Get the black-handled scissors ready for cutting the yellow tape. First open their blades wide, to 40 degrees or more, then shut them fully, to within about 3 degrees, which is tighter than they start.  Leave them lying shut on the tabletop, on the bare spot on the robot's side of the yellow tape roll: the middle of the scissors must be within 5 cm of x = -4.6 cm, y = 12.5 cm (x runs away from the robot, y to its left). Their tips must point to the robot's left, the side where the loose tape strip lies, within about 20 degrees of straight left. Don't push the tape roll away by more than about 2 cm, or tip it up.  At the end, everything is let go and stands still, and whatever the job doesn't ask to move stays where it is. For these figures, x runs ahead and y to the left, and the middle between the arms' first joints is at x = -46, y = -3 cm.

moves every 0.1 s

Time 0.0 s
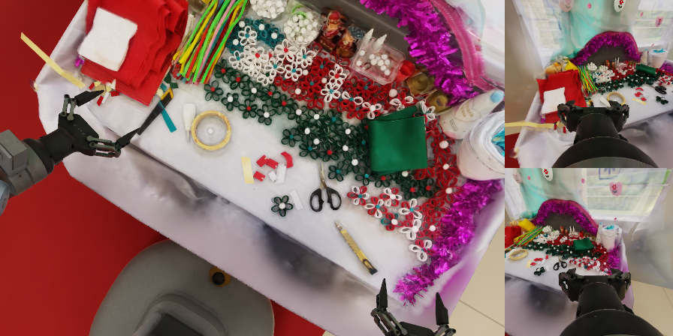C586 R574686208521557580597501474103e501632080 L435687296559558556568502426104e369638165

R489504508498497500460
R478509516495494500460
R473510522495493500460
R473510522495493500468
R476510519495494500480
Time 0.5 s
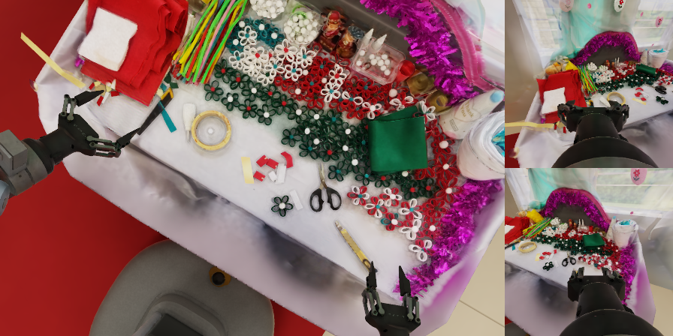C586 R563692216512564576599500484050e505634083 L435687296559558556568502426104e369638165

R477510520495494500490
R476512521495493500500
R478511520495493500500e518504513
R479513519495494500500e519505515
R478515522494493500500
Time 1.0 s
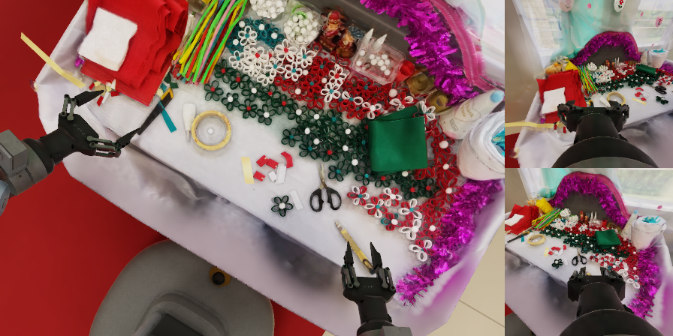C586 R551698227504571570600499496044e513636090 L435687296559558556568502426104e369638165

R479515520494494500500
R484514519496494500500
R485516517496494500500
R488515515496495500500
R490512513497496500500
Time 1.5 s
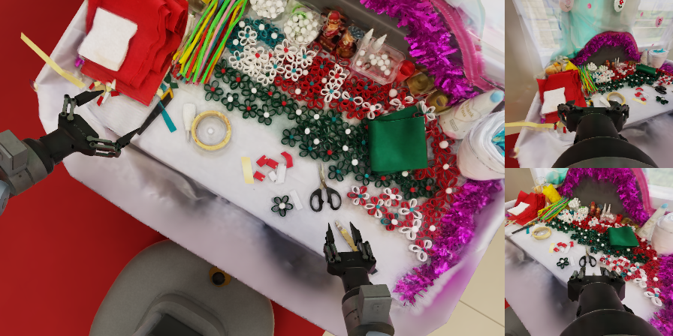C586 R543705235497576565600499506044e519639100 L435687296559558556568502426104e369638165

R493508508498498500500
R495507507498499501500
R497508507498499501500
R498507506
R497507504499498500500
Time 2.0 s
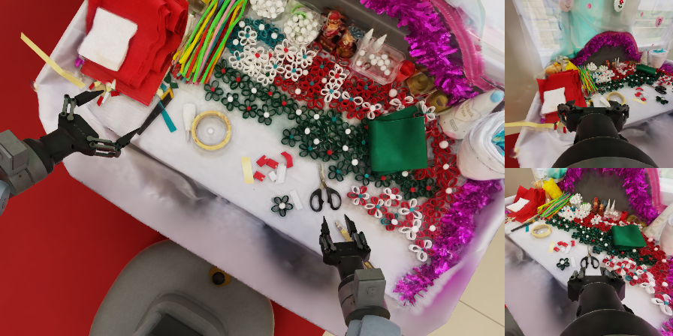C586 R542709239495578563600500508044e520641105 L435687296559558556568502426104e369638165

R497506505
R498505505499499500500
R498506505
R498504504499499500500
R499502502
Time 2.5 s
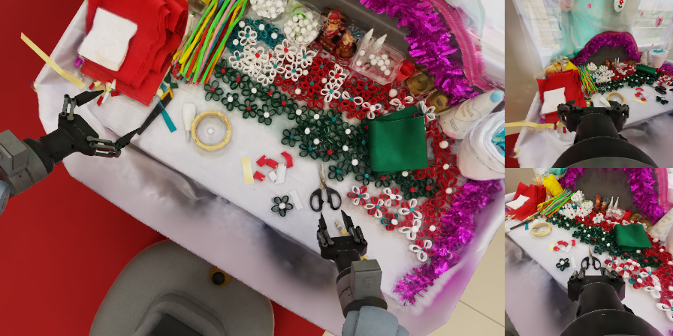C586 R541711241494578562600500509044e521641108 L435687296559558556568502426104e369638165

hold
hold
hold
R499502501
R498504504
R498503504
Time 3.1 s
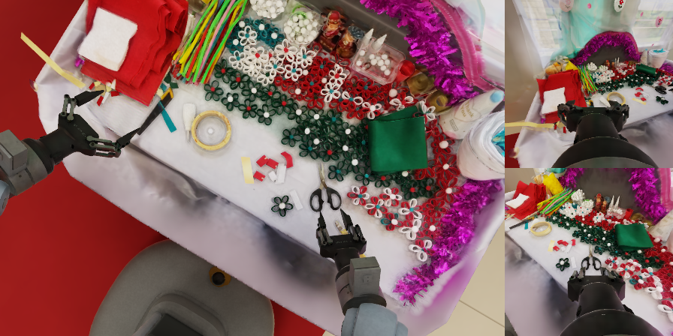C586 R540712241494579561600500510044e521641109 L435687296559558556568502426104e369638165

R498503505
R499504506
R498503505
R498502504
R498503506
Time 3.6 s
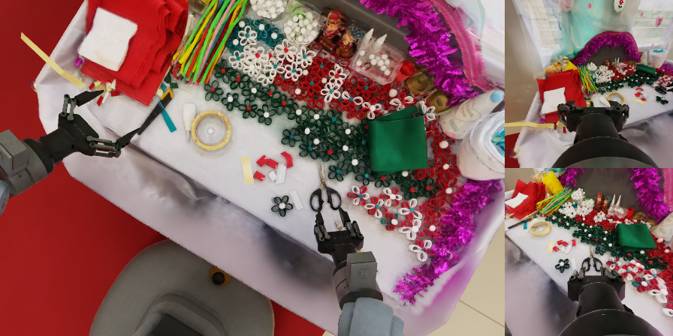C586 R540714243494579561600500510044e521642111 L435687296559558556568502426104e369638165

R498502505
R499503504
R500505505
R500505505
R500504504
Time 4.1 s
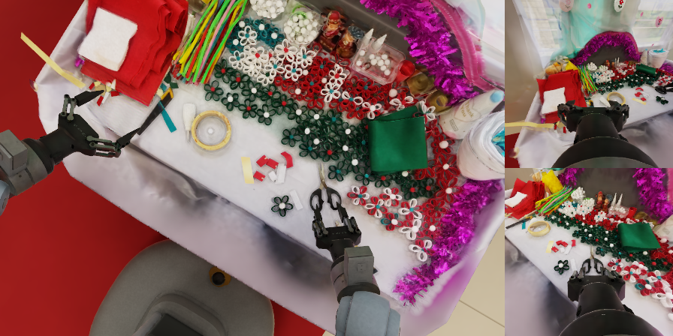C586 R539716245494579561600500510044e520643113 L435687296559558556568502426104e369638165

R500504504
R499504504
R500503504
R500503503
R500502503
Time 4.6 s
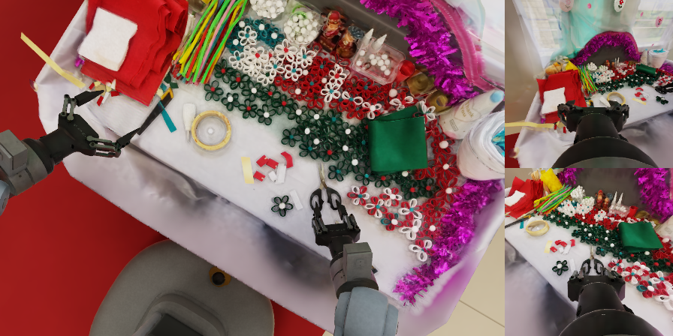C586 R539718246494579561600500510044e520643114 L435687296559558556568502426104e369638165

R499503502
R499503503
R500503502
R500500500
R500500500
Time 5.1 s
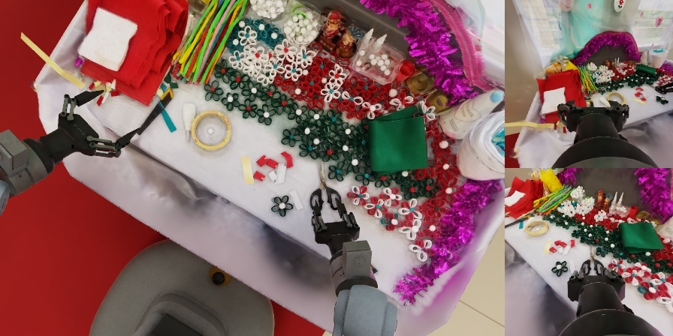C586 R539718247494579562600500510044e520643115 L435687296559558556568502426104e369638165

hold
hold
hold
R499500500500500500540
R498499500500499500540
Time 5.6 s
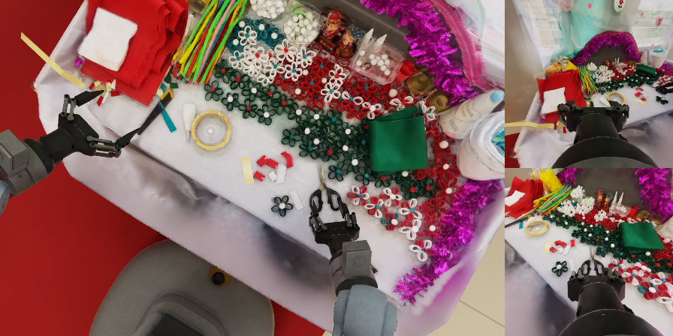C586 R539718247494579561599500510063e520643115 L435687296559558556568502426104e369638165

R497500501501499500539
R497501502501500500521
R498503502500500500509
R498504502
R500502502
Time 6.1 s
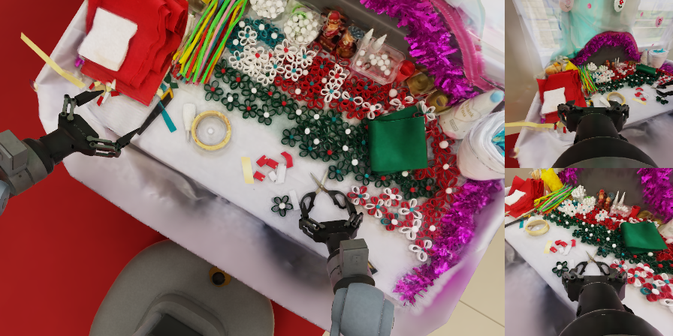C586 R538719248494579562599500510093e520643116 L435687296559558556568502426104e369638165

hold
hold
hold
R500497498500500500460
R500494494500500500460
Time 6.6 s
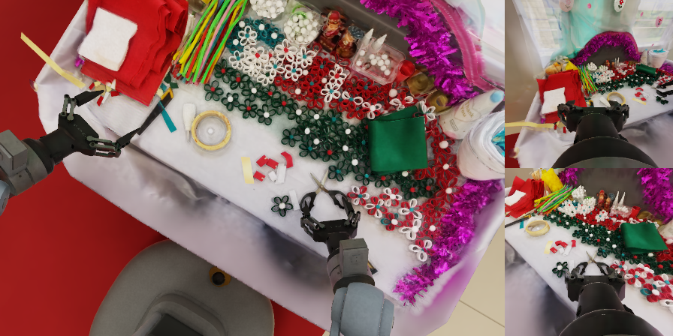C586 R538718248494578562599500511074e520643116 L435687296559558556568502426104e369638165

R501496494500500500460
R501499497500500500460
R501499499500500500460
R501499499500500500471
R501500499500501500485
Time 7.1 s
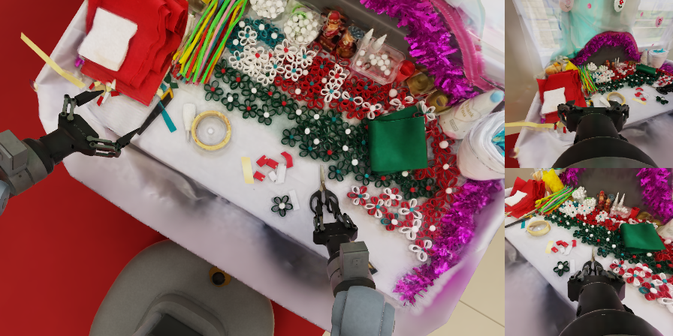C586 R538718247494578562599500511026e520643114 L435687296559558556568502426104e369638165

R501500498500501500485
R501500499500500500485
hold
R501495500
R500490500
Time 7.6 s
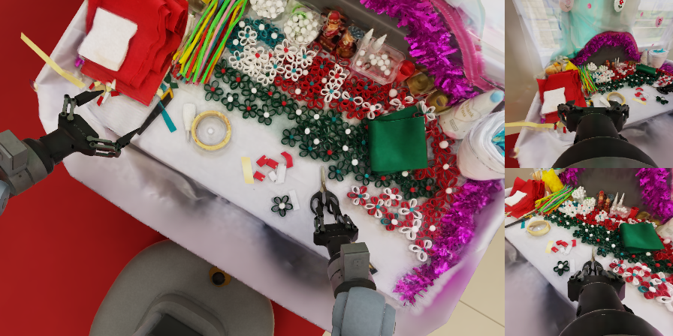C586 R538717247494579562599500511026e519643114 L435687296559558556568502426104e369638165

R496481502
R492477502
R493484503
R497495501
Re503499498
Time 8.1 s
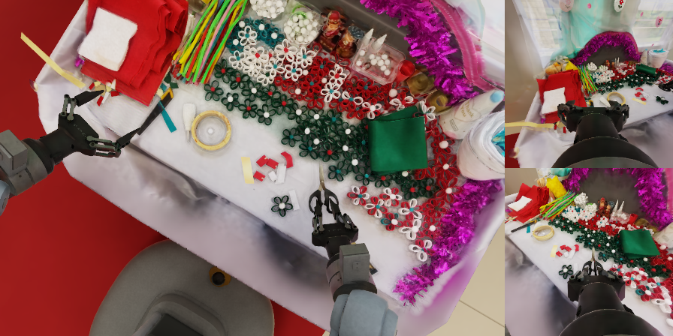C586 R536710247494578562599499511026e515645115 L435687296559558556568502426104e369638165

Re513496495
Re517495494
Re517495494
Re517495494
Re517495495
R489496503499495500490e495502506
R478491506500489500490e503501508
R470488512501485501490e518497508
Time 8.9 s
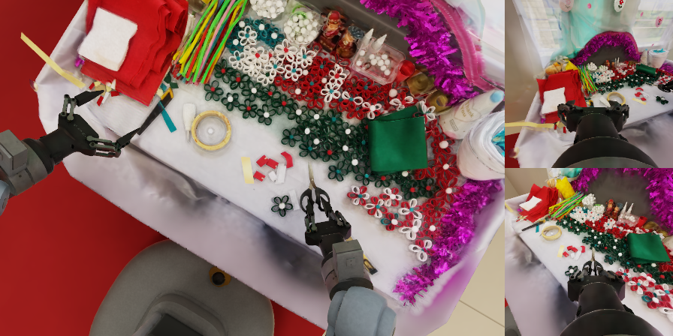C586 R530709249487579561598500521026e514645117 L435687296559558556568502426104e369638165

R470491510500482500490
R478494508500488500490
R478497507500488499490
R469497508500484500490
R477496508500488500490
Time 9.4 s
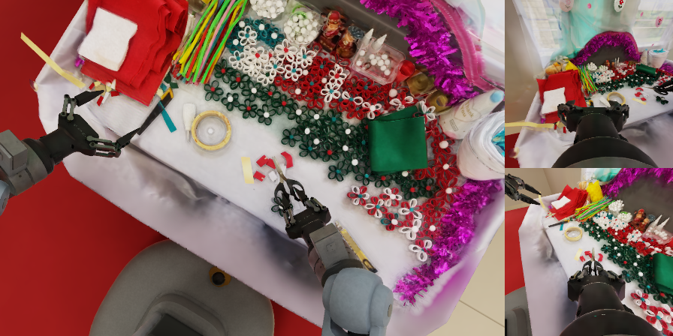C586 R516705253471578555589500546026e523643122 L435687296559558556568502426104e369638165

R479498508500488499490
R471500508500484499490
R478499507500488500490e504500516
R478501507500489500490e502500518
R469501509500485500490
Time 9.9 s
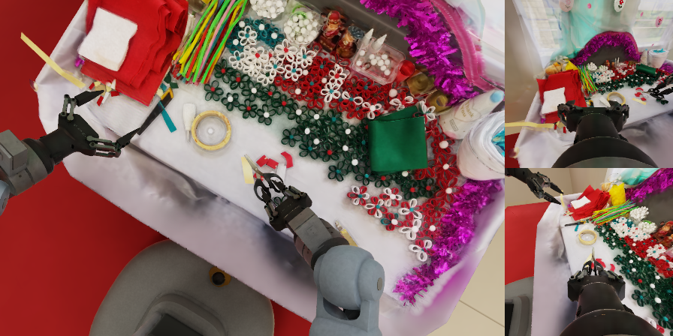C586 R503705256459578547576500565026e527642131 L435687296559558556568502426104e369638165

R476500508500488500490
R478502509500488500490
R471506508500484500490
R476503508500488500490
R478508507500488499490
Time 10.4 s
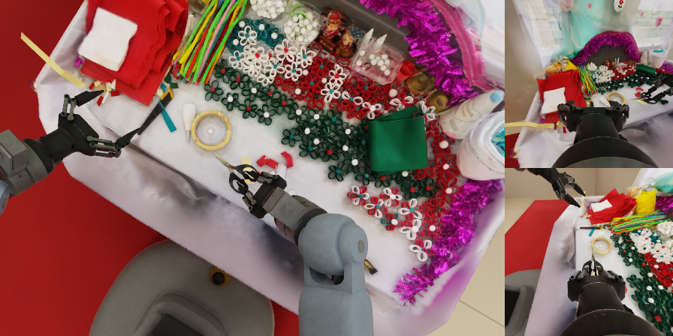C586 R490707260450578537558499581026e529641143 L435687296559558556568502426104e369638165

R474511507500486499490
R477508506499488500490
R486511504499493500490e505494519
R490514504500496500490e505494514
R491514502500497499490
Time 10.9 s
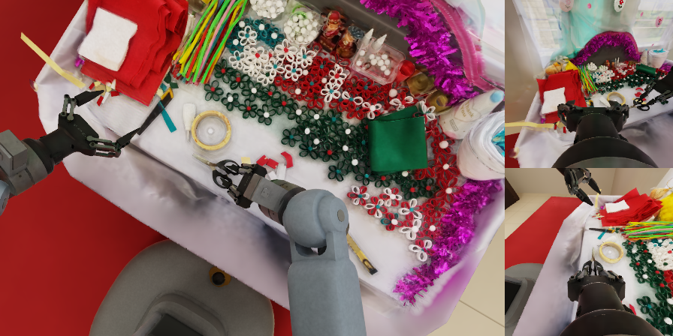C586 R481712263445578528545500589026e530638153 L435687296559558556568502426104e369638165

R492510503500498499490
R492507503500498500490
R495506503500498500490
R497507502e507495508
R498507502e508494506
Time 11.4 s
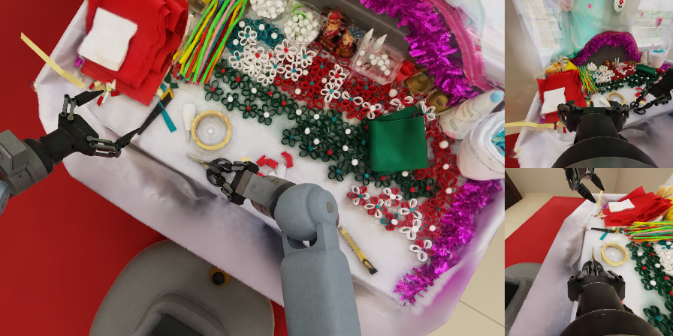C586 R477715264444578527543500590026e529638156 L435687296559558556568502426104e369638165

R502509500
R501508500
R500504501
hold
hold
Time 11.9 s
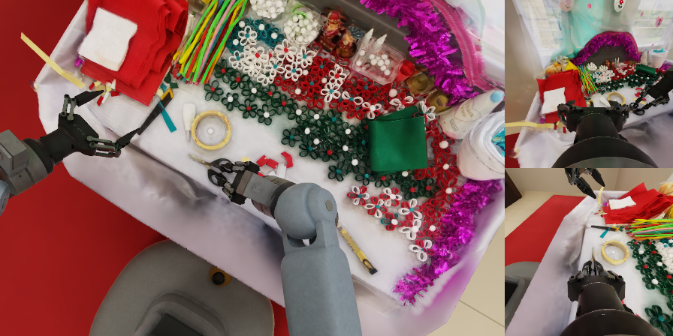C586 R477718264444578527543499590026e530637157 L435687296559558556568502426104e369638165

hold
R500501500500500500514
R500501500500500500508
R500500499500500500505
R501499499
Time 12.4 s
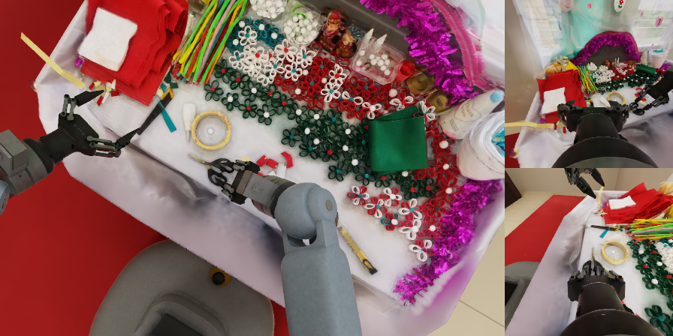C586 R478718264444578527543499590034e531637156 L435687296559558556568502426104e369638165

R508489496e516494497
R515479493e523491492
R525467492
R525458489
R517472495
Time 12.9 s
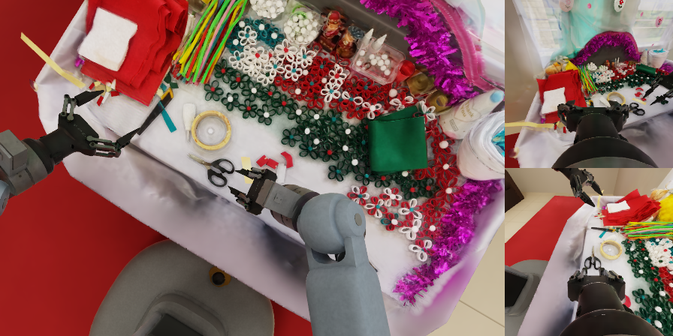C586 R487706259444579526543500590034e540633151 L435687296559558556568502426104e369638165

R504488501
R497497500
R498499499
R498499499
R498499499
hold
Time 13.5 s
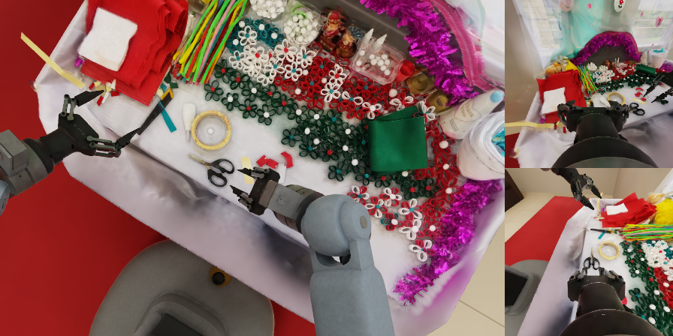C586 R487704259444579527543499590034e541633150 L435687296559558556568502426104e369638165

hold
hold
hold
hold
hold
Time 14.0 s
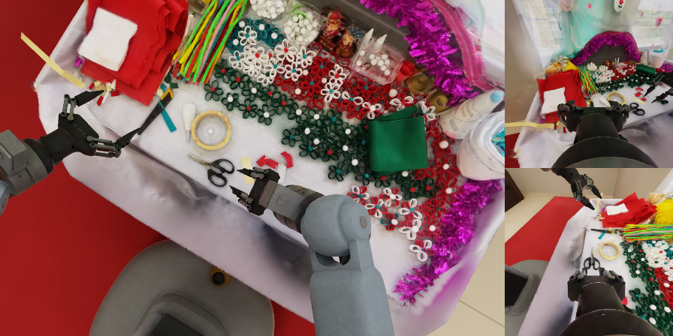C586 R487704259444578527543499590034e541633150 L435687296559558556568502426104e369638165

hold
hold
hold
hold
hold
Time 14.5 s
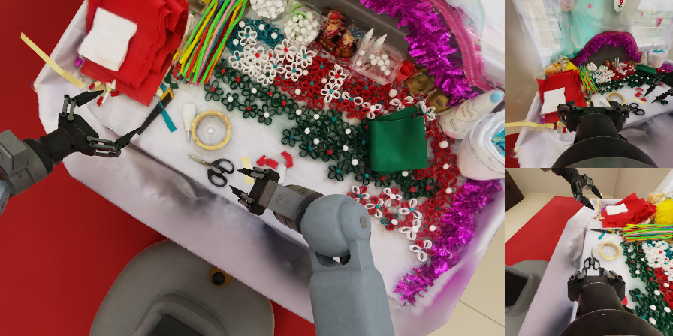C586 R487704259444578527543499590034e541633150 L435687296559558556568502426104e369638165

done
